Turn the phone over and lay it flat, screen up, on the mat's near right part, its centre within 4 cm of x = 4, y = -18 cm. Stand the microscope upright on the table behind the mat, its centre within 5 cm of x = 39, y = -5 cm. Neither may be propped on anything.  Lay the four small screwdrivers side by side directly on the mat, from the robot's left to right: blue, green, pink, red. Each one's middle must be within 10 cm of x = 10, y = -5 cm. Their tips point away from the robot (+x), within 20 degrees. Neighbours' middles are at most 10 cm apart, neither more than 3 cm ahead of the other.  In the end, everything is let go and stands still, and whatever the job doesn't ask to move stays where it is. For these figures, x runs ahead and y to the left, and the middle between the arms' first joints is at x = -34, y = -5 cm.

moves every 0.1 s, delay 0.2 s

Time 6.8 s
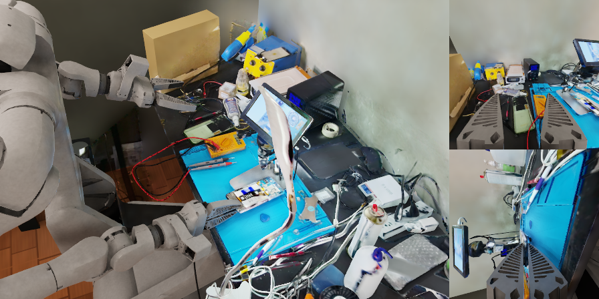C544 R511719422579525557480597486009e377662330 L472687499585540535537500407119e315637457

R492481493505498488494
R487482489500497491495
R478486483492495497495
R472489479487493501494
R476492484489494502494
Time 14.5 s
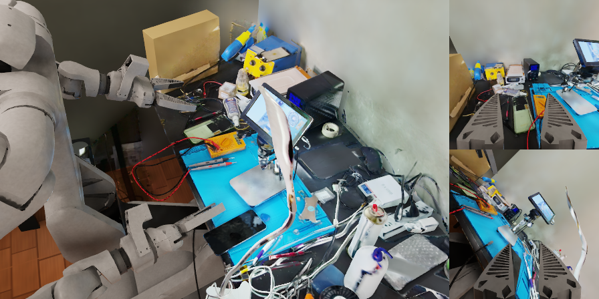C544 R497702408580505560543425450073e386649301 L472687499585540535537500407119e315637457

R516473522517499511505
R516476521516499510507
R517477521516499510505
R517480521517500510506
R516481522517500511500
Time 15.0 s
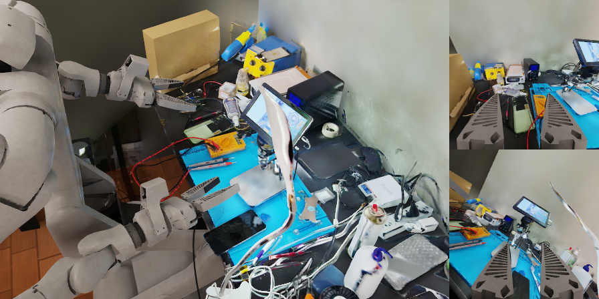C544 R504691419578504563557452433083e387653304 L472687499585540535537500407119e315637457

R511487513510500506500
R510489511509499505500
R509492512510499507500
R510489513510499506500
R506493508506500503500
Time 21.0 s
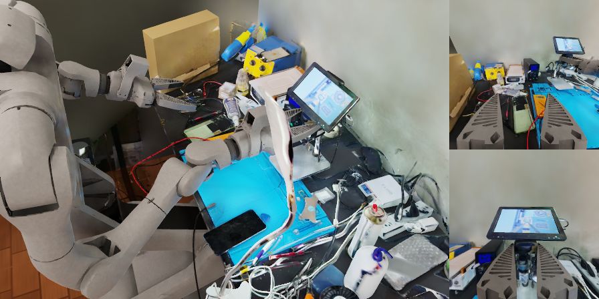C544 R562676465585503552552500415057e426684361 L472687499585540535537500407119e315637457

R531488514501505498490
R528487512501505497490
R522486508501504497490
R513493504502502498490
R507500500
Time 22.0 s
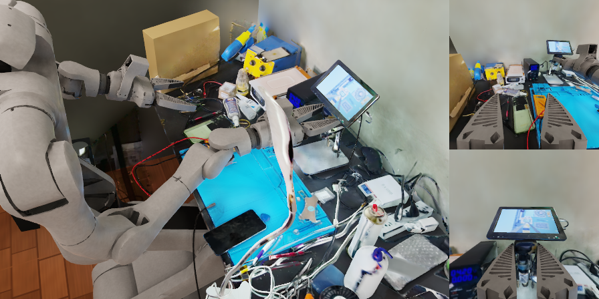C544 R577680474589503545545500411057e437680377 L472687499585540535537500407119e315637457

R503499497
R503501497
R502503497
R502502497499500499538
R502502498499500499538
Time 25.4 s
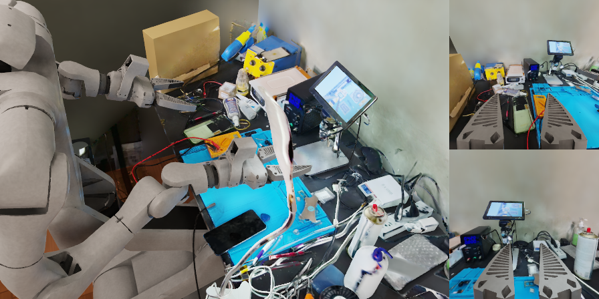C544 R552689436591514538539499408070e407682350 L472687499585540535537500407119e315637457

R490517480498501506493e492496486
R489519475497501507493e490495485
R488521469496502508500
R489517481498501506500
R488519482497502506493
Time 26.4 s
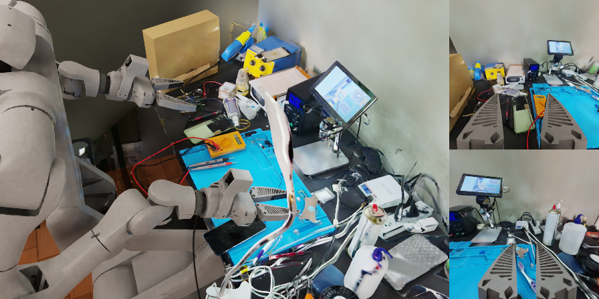C544 R545704410590535527530495405052e396677341 L472687499585540535537500407119e315637457

R486525475494505509500
R489519483496504507500
R495515485498504504500
R499514485499504503500
R499513486499504503500
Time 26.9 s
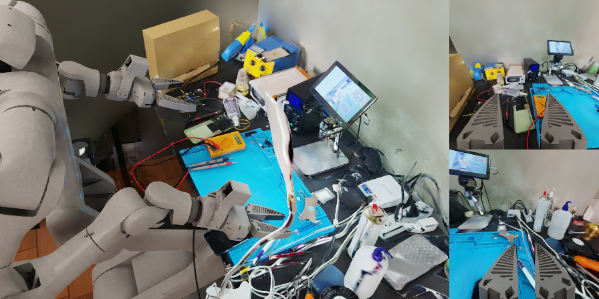C544 R541712399587546517524490403046e394676343 L472687499585540535537500407119e315637457

R499511490500503502500
R498511492500503502500
R498510493
R499508495500501501500
R499507497500501501500
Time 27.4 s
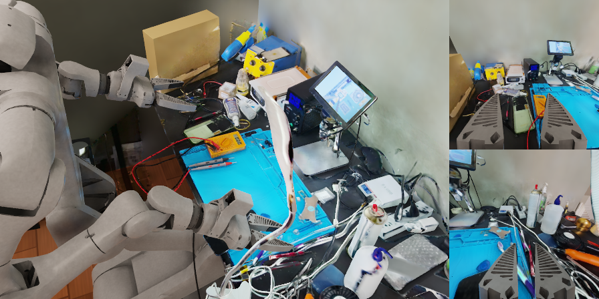C544 R542716392587548510518489402046e393676344 L472687499585540535537500407119e315637457

R498507498500501502500
R499506497
R499506497499501501500
R499506499
R499504501
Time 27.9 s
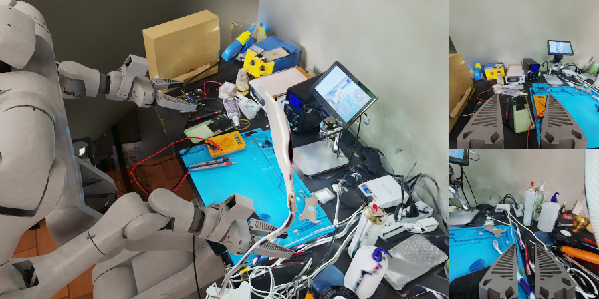C544 R542718389587549508515488402046e392676345 L472687499585540535537500407119e315637457

R499502502
R499501502
R499501502
R499502502
R499502502
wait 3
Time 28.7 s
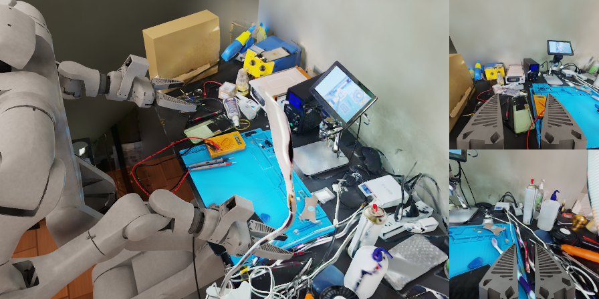C544 R542719389587549507515487402046e393676345 L472687499585540535537500407119e315637457

hold
R502501500501501501495
R504502499501501501495
R504504499500500501492
R504505499500500500492
R504505500500500500492
R505504499500500500492
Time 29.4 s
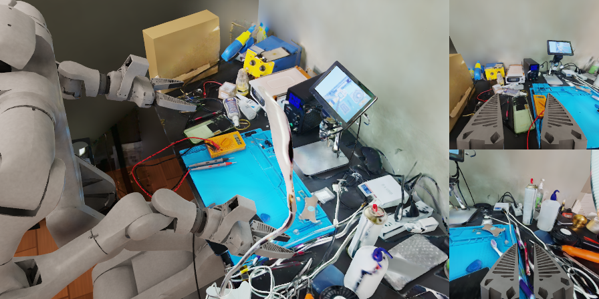C544 R543720389587549507514488402037e394677346 L472687499585540535537500407119e315637457

R506503499500500501495
R504504500501500501495
R502506500
R501507500
R501505500
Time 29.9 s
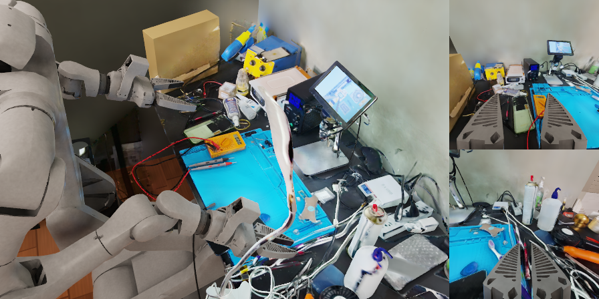C544 R545722389586550507514488402024e395677347 L472687499585540535537500407119e315637457

R501505500
R501505500
R500506500
R500506500
R500506500
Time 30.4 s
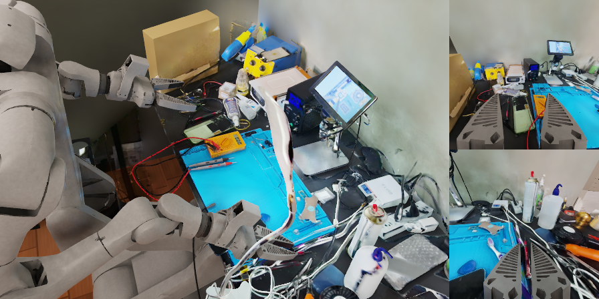C544 R545724389586550507514488402023e395678347 L472687499585540535537500407119e315637457

R500506500
R499505499
R500500500
hold
hold
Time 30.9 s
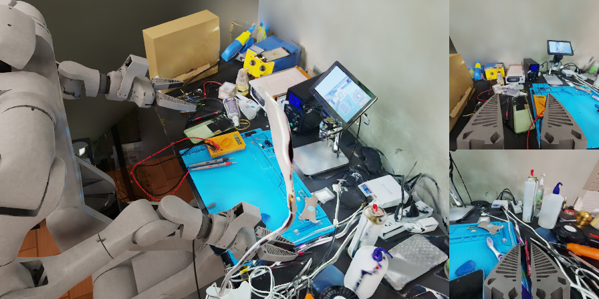C544 R546725389587549507514489402023e396678347 L472687499585540535537500407119e315637457

hold
R500502500500500500495
R500502500500500500495
R500501500500500500492
R500500500500500499492
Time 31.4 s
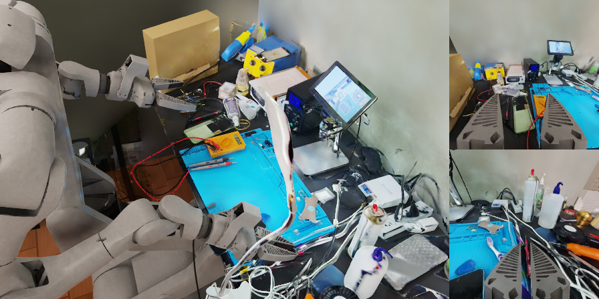C544 R546725389586550507514488402020e396678347 L472687499585540535537500407119e315637457

R500500500500500499495
R499501500500500500495
R499501499500500500495
R499501500500500500495
R499501500500500500495
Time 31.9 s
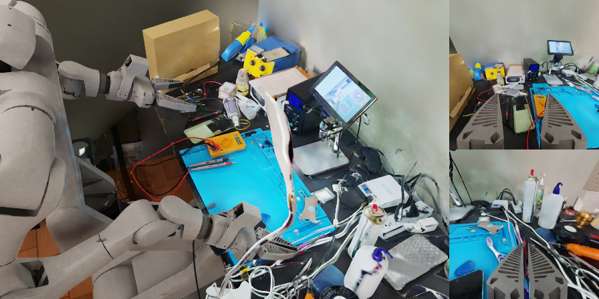C544 R546725389587549507514489402008e396678347 L472687499585540535537500407119e315637457

R500501500500500500495
R500500500500500500495
R500500500500500500506
hold
hold
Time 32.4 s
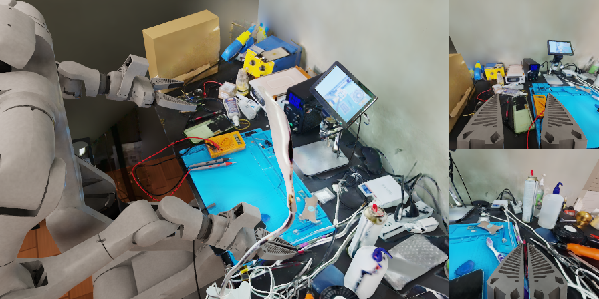C544 R546725389587549507514489402007e396678347 L472687499585540535537500407119e315637457

hold
R500490500
R500479500
R498471511501499500500
R496469522502497500500
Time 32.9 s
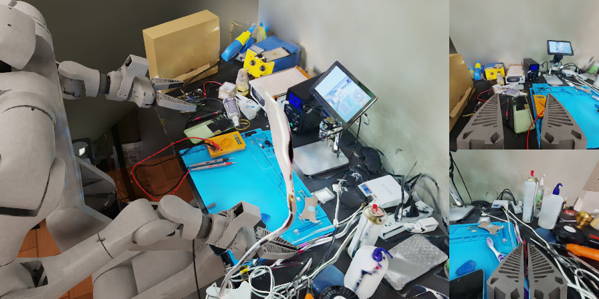C544 R546723389587549507514488402007e395678347 L472687499585540535537500407119e315637457

R488478529503495500500
R481487529504494501500
R479494526504493501500
R480498528503494501500
R481499532503494501500
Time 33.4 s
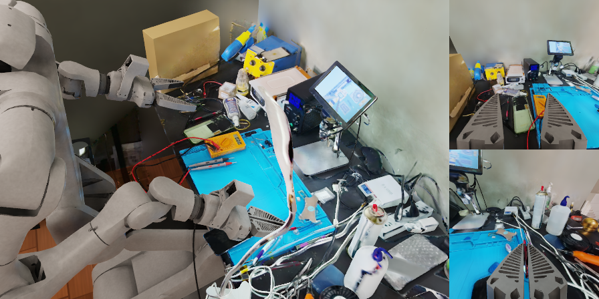C544 R540714400585550515522493403007e394677348 L472687499585540535537500407119e315637457

R485498530503495500500
R489499530502496500500
R491501532501497500500
R493500532501498499500
R494501532502498499500
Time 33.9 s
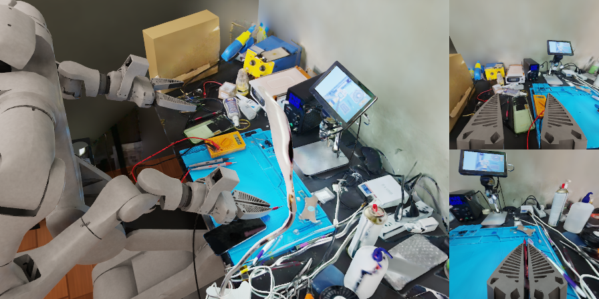C544 R530715416582551526531498405007e392676347 L472687499585540535537500407119e315637457

R495502530502498500500
R496502526501498500500
R499500518
R501504510
R502508505
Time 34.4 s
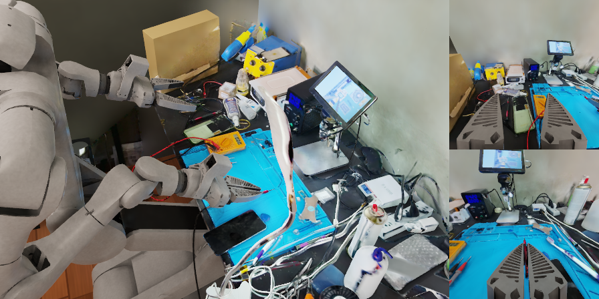C544 R525717431580551531536500407007e393676351 L472687499585540535537500407119e315637457

R501509503
R501506503
R502504502
R502503501
R502502501
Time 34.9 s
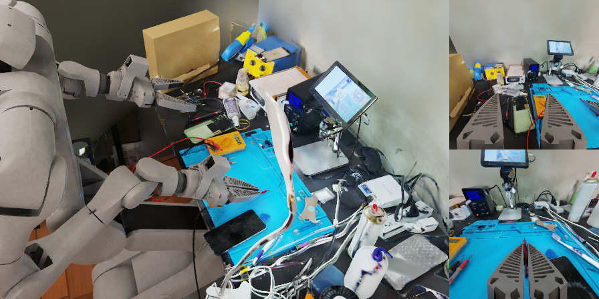C544 R525722434580551531536500407007e393677352 L472687499585540535537500407119e315637457

R502502502
R502500501e507503493 Le500500500
R503500501e507503493
R503501501
R501500502501500499514
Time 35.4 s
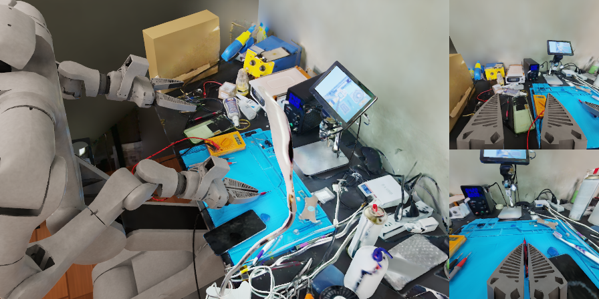C544 R525724435580551530535500406007e394677351 L472687499585540535537500407119e315637457

R501499501501500499513
R500499501501500500509
hold
hold
hold
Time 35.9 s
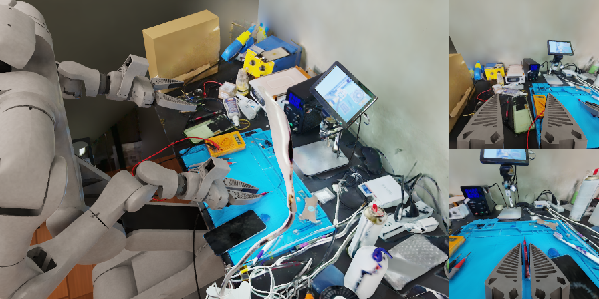C544 R525725435581550531535500406019e395677350 L472687499585540535537500407119e315638457

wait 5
R497486496 L503511509499499502482
R495472492500499499500 L507522517498497505482
R493467489 L509527520498497506491
R488476480499498499516 L510525521498497505483
R485484472500496499516 L509525522498497504483
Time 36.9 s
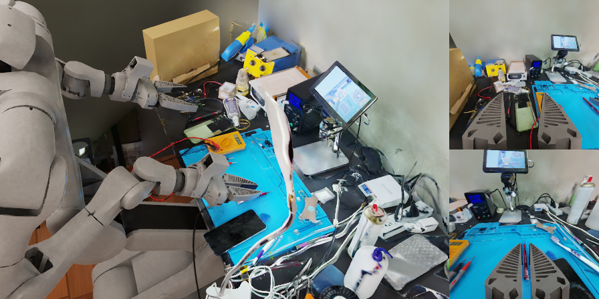C544 R524717433581549532536501407019e393676348 L473693503582544535539501408099e319644458

R483489468500495499509 L510525522498497505491
R487494480500497499500 L507515514499498503500
R486494480500497499514 L507514513499498503482
R486490473500497498514 L507521517498497504482
R483489470500496498508 L508524519498497505491
